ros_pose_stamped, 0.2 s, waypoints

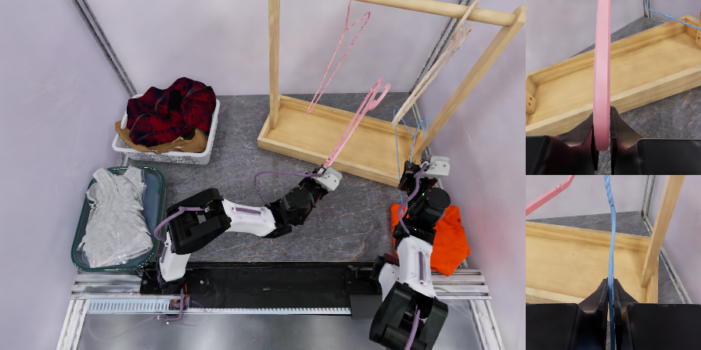R 301 -393 194, 99 -14 0, -14 -99 0, 4. L 298 -145 176, 85 -53 2, -51 -82 -28, 7. Camera -162 1 967, 49 4 -87, 1 -100 -4
right_pose: {position: {x: 0.3008, y: -0.3928, z: 0.1936}, orientation: {x: 0.705, y: -0.049, z: 0.706, w: 0.047}}
right_gripper: {position: 0.0036}
left_pose: {position: {x: 0.2978, y: -0.1451, z: 0.1765}, orientation: {x: 0.639, y: -0.287, z: 0.707, w: 0.098}}
left_gripper: {position: 0.0074}

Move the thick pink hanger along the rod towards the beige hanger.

right_pose: {position: {x: 0.3008, y: -0.3927, z: 0.1934}, orientation: {x: 0.705, y: -0.049, z: 0.706, w: 0.047}}
right_gripper: {position: 0.0000}
left_pose: {position: {x: 0.2703, y: -0.1539, z: 0.2493}, orientation: {x: 0.675, y: -0.196, z: 0.691, w: 0.169}}
left_gripper: {position: 0.0000}
